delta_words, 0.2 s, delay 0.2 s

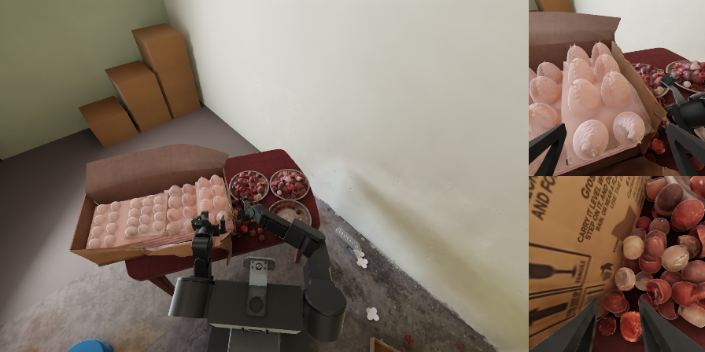R -117 1113 599, -55 80 23, 78 40 49, 41. L -232 920 493, 5 36 93, 100 -1 -5, 99. Camera 1204, 1 78 63, 100 -1 0

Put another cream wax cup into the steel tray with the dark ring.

R left 7 up 3 away 22 tipaway 11 ccw 11 tipleft 2 open 1
